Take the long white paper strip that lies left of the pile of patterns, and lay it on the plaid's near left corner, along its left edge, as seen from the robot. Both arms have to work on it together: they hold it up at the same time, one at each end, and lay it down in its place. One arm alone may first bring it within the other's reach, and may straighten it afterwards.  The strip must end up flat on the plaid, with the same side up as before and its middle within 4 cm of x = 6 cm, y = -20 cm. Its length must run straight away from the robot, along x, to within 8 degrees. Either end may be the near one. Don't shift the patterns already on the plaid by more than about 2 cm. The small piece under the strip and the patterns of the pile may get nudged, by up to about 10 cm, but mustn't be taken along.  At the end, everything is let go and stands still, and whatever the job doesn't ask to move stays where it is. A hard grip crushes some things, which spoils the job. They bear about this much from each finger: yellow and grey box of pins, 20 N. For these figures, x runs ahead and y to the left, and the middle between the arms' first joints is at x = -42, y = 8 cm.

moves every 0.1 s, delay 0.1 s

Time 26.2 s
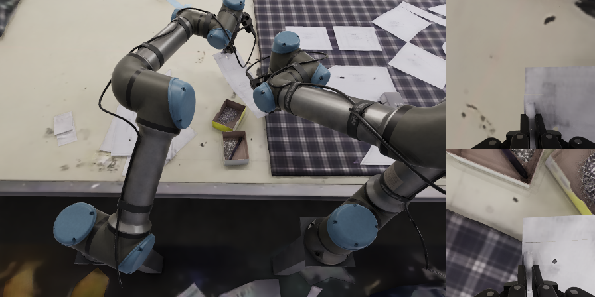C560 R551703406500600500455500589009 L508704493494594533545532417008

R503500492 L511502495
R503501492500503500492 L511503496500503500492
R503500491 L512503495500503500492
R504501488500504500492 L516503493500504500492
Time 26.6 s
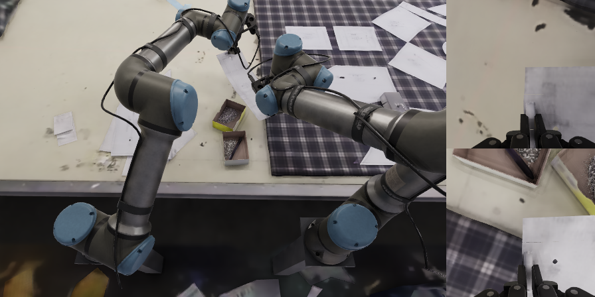C560 R553703403500600500458500591009 L512703492495594533542532415008

R504500488500503500492 L516503492500503500492
R502501492 L511502495
R502500492500502500492 L511502495500502500492
R503500492500503500492 L512503494500503500492
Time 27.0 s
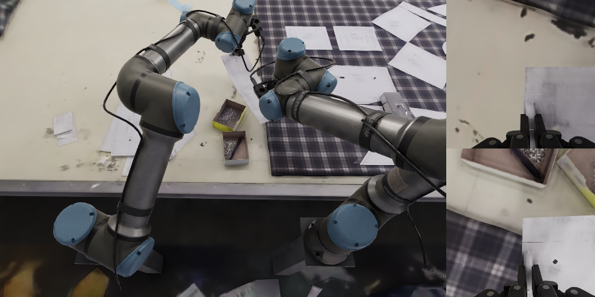C560 R554703400500600500462500592009 L517703490496594534539533414008

R504500489500504500492 L516503492500504500492
R504501489500503500492 L516503492500504500492
R503501492 L511502495
R503500492500502500492 L511502495500502500492
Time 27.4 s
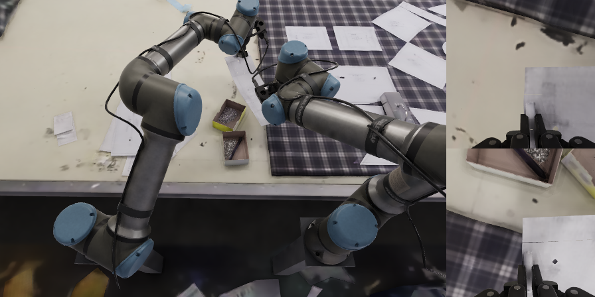C560 R555703396500600500465500594009 L522703487498594534536533413008

R503500491500503500492 L512502494500502500492
R504501488500504500492 L516502492500503501492
R504501489499503500492 L516503492500504501492
R503500492 L511503495500503501492
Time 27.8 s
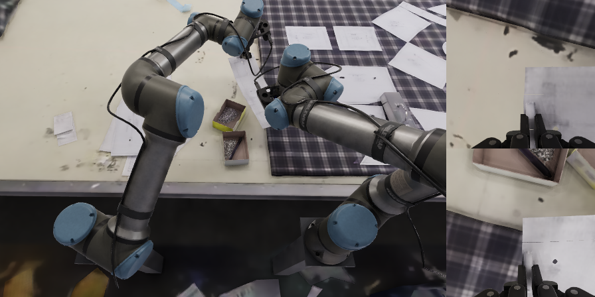C560 R556703393500600500469499595008 L526703485498594535533533412008

R503500492499502500492 L511503494500503500492
R504501491500503499492 L512502494500503500492
R504501489500504499492 L516502492500503500492
R504501489500503500492 L516502492500503500492
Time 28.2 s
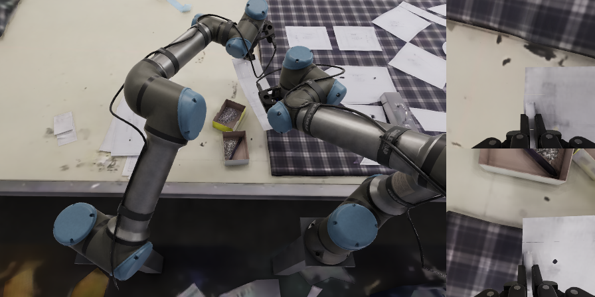C560 R557703390500600500472500596008 L530703483500594535530534411008

R503500492 L512503494
R503500492500502500492 L511503494499503500492
R503500492500503500492 L512503494499503500492
R504501489500504499492 L516503491500504500492
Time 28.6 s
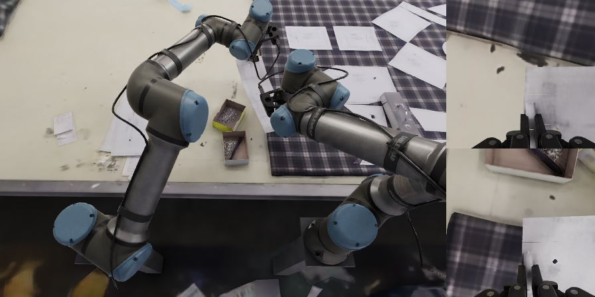C560 R559703387500600500475500597008 L535703481501594535527533410008

R504501489500503500492 L516503491500503500492
R503501492 L511503494
R504501493499502500492 L511501495500502500492
R503501493499503500492 L512504493500503501492
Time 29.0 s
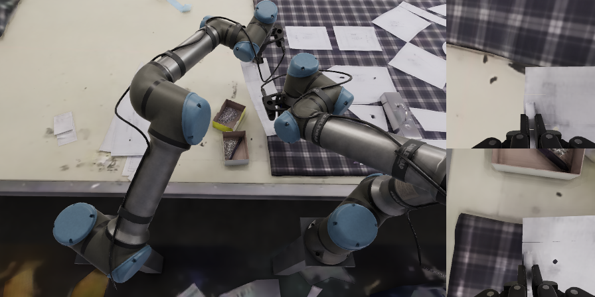C560 R560703384500600500478499598008 L539703479502594535524533409008

R504502490499504500492 L516503491500504501492
R504502489500503500492 L515504492500504500492
R503502492 L511503494
R503502493500502500492 L511505494499502500492
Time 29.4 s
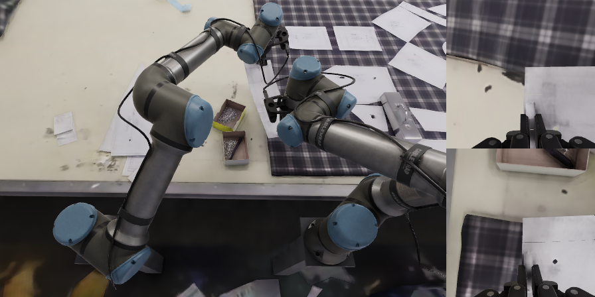C560 R561703381500600500482500598008 L544704476503594535520534408008

R504503493500503500492 L512505493499502501492
R504504490500504500492 L515506492499503500492
R504504490500503500492 L515506491500504500492
R502503493 L510504494
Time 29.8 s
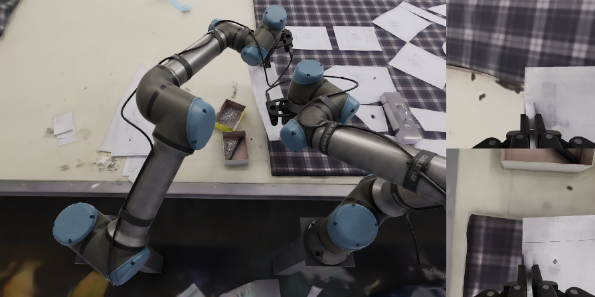C560 R563704378500600500485500599008 L548705474504594534517533407008

R503503494500502500492 L510507493499502500492
R502504493 L510508494499502500492
R504506491500503500492 L514509491499503500492
R503506491500503500492 L514508491499503501492
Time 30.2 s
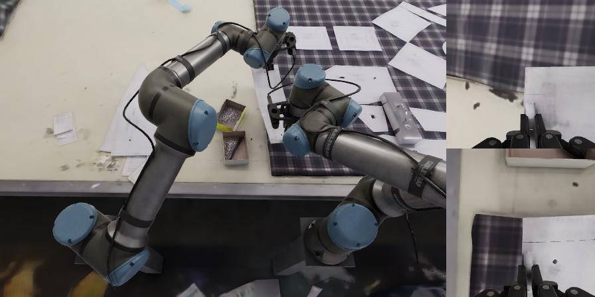C560 R564706375500600500488500599008 L552706472506594534515533407008

R503505494 L510506494
R502505495500502500492 L510508495499502500492
R502506494499502500492 L510509494499503500492
R503508492499503500492 L513511492498503500492
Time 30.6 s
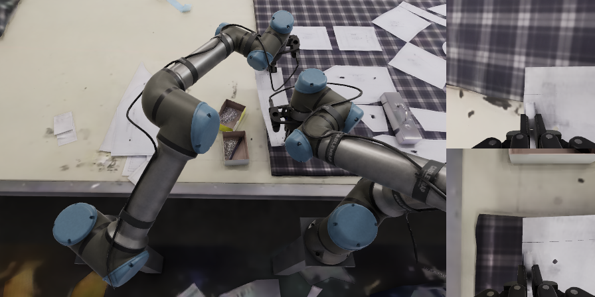C560 R565707373500600500491500600008 L556708470506594533512532406008

R503508492 L513511492498503500492
R503509492500503500492 L513511492498503500492
R503509492 L513512492499503500492
R503510492500503500492 L513512492498503500492
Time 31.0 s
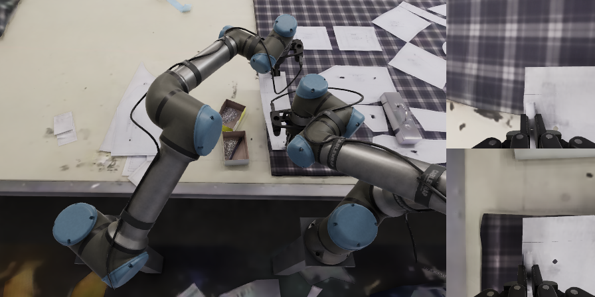C560 R566710370500600500494500600008 L560711467508595531508530405008

R503509493500502500492 L512512492
R503510493500503500492 L512511492498503500492
R503510493 L512512492498503500492
R503510493500503500492 L513512493498503500492
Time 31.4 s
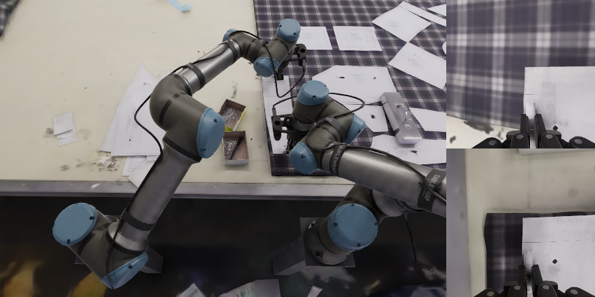C560 R567714368500600500497500600008 L564714465509595529506529404008

R502509493 L512513493498502500492
R502510494500503500492 L510513493
R502511494 L508513495498502500492
R502511495 L507513496
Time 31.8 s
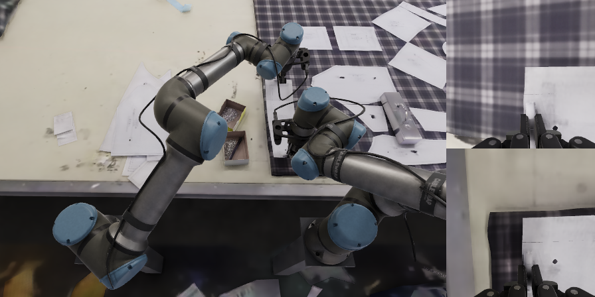C560 R568717365499600500500500600008 L568717463510596527503527404008

R501510495500501499492 L506513496498502501492
R501508497 L504510496
R501508498 L503510497
R501508499 L502510499498501500492
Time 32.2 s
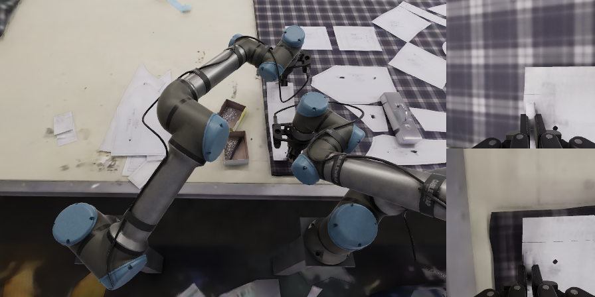C560 R568720364500600501502499600008 L570720461510596525501525403008

R501508498 L502511499
R501507498 L502510499
R501506498 L500508500
R500506499 L500508500
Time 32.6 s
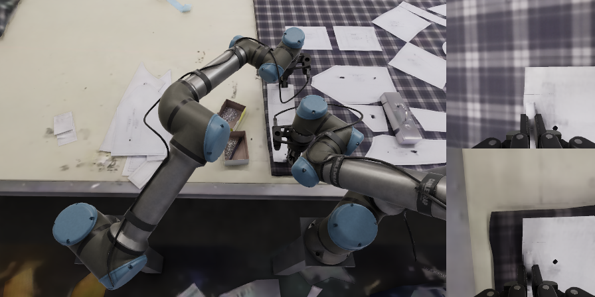C560 R569722364500600501502499600008 L571723461510597524501524403008

R500506499 L500508500499500500492
R500506499 L500508500
R501505499 L500508499
R500504499 L499507500499500500492
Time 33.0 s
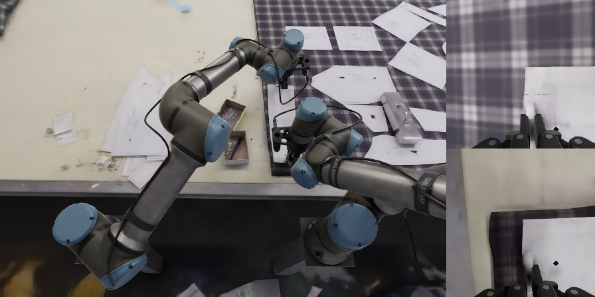C560 R569724363500600501502499600008 L571725461511597523501523403008

R500504499499501500492 L499507500
R500504500 L500506500
R501504500 L500505500
R500503500 L500505500499500501492
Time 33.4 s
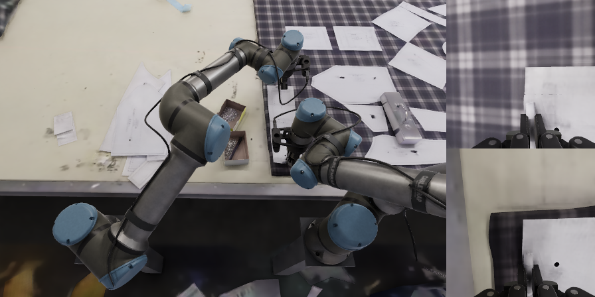C560 R569725363500600500503500600008 L571726461511597523501523403008

R500503499 L500505501
R500503499 L499506500
R501504499 L499506500
R501504499 L499506500
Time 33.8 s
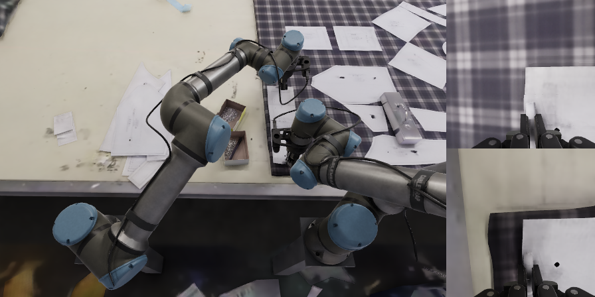C560 R569726363500600500503500600008 L571727461510597522500522402008

R500504499 L500503501499500500492
R500504500 L500505501
R500504500 L499506500
R501503499 L499506500
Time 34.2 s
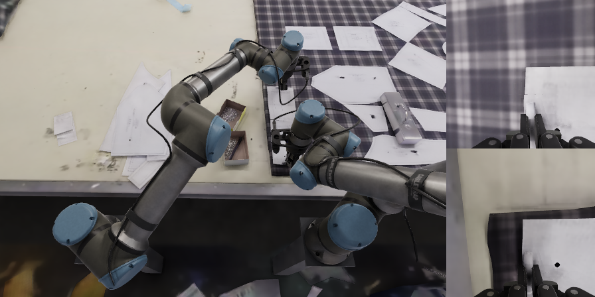C560 R569727363500600500503500600008 L572728461510597521500521402008

R501502499 L499504500
hold
L499502500
L499502500
L499502500
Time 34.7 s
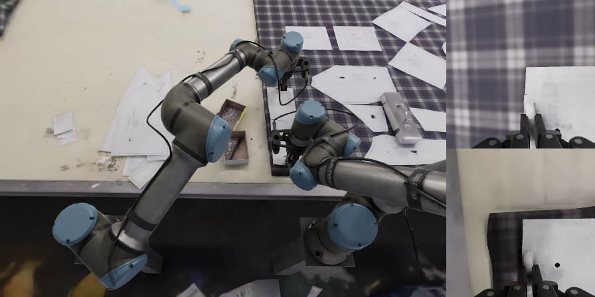C560 R569728363500600500503500600008 L571729461510597521500521402008

hold
hold
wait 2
R500500500500500500523 L500500500500500500524
R500500500500500500523 L500500500500500500524
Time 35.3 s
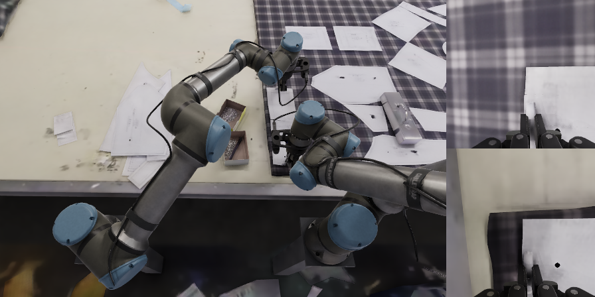C560 R569728363500600500503500600008 L571729461510597521500521402008

R500500500500500500523 L500500500500500500524
R500500500500500500513 L500500500500500500511
hold
hold
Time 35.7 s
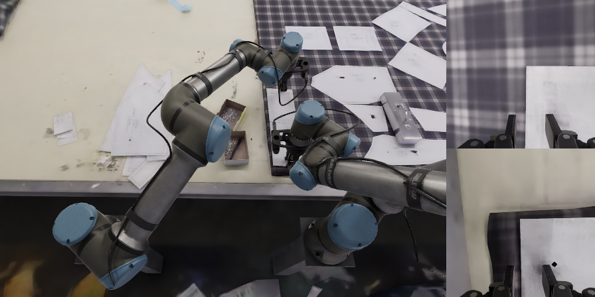C560 R569728363500600500503500600031 L571729461510597521500521402032

hold
hold
hold
hold
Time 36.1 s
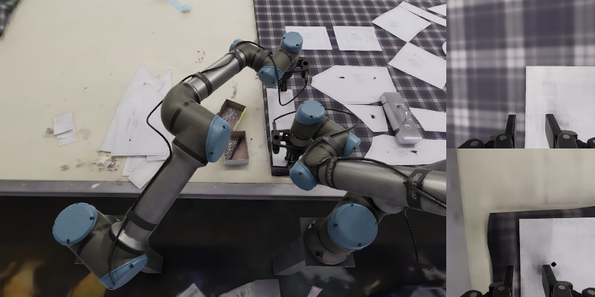C560 R569728363500600500503500600031 L571729461510597521500521402032

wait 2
R500495500 L500495500
R500490500 L500490500
R499484501500500500508 L500485500501500500508
R499483501500500500508 L501481501502500499508
R499483501501500500515 L501480501502500500514
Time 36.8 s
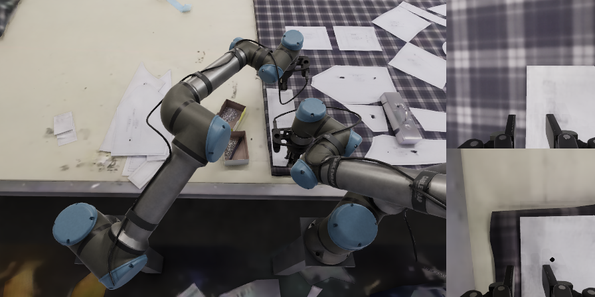C560 R569725363500600499503501600035 L571726461510597521500521402036

R500484500501500500507 L501481500502500500507
R499484501501500500516 L501481500502500500515
R499483501500500501509 L501484499502500500509
R499483501500500501519 L502481499503500500519
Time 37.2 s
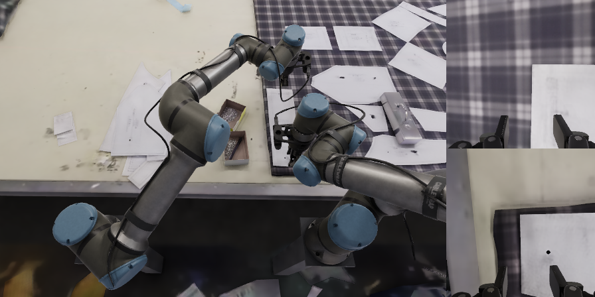C560 R569719363501600500503500600050 L571721462510597523501523403052

R499483500500500500511 L501481499503500500511
R499483500500500500521 L501480499503500499521
R499483501500500500512 L501481500503500499511
R500483501500500500522 L501481499503500500520
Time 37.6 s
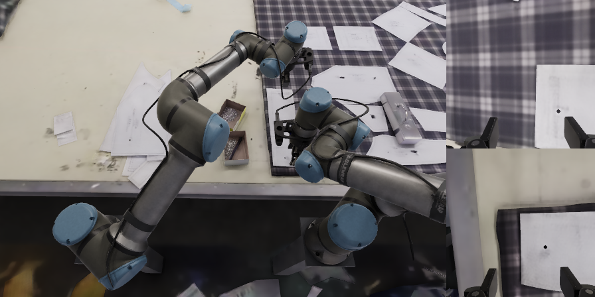C560 R569713363500600500503500600071 L571715462510596526501526404073

R500483501500500500511 L501481499503500500510
R500489500500500500510 L501487499501500500510
R499495500 L502492499
L502497499
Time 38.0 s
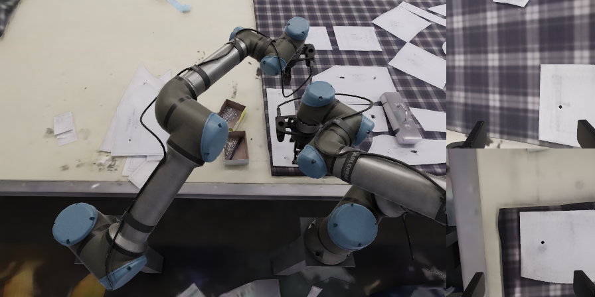C560 R569709363500600500503500600087 L571710462510595529501529404088

hold
hold
hold
hold
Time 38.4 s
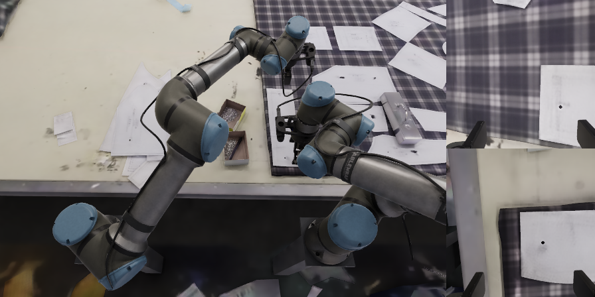C560 R569709363500600500503500600087 L571709462510595529501529404088

hold
hold
hold
hold
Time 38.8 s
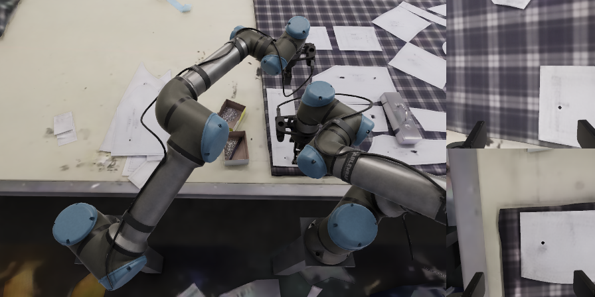C560 R569709363500600500503500600087 L571709461510595529501529404088

hold
hold
hold
hold
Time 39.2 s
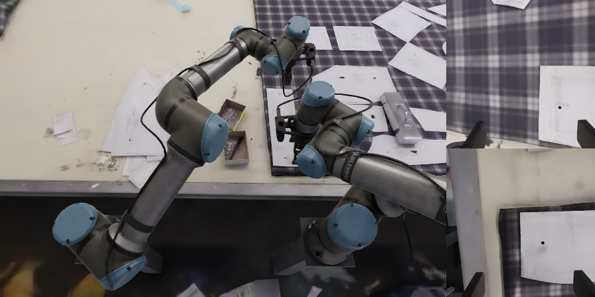C560 R569709363500600500503500600087 L571709461510595529501529404088

done
